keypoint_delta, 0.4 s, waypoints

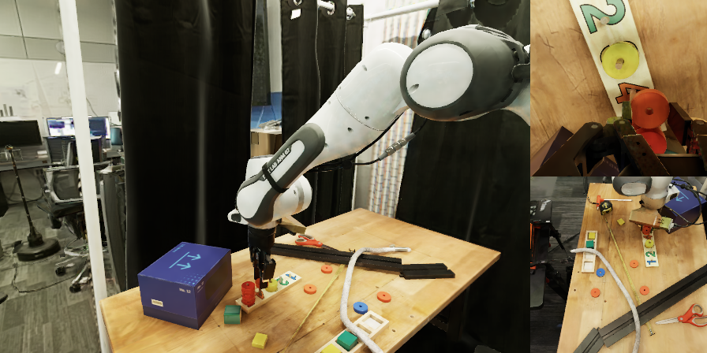R -22 470 709, -3 100 0, 37 1 -93, 35. Camera 537, -1 24 97, 100 2 0

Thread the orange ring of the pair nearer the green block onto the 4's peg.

R498495503510500490504499509
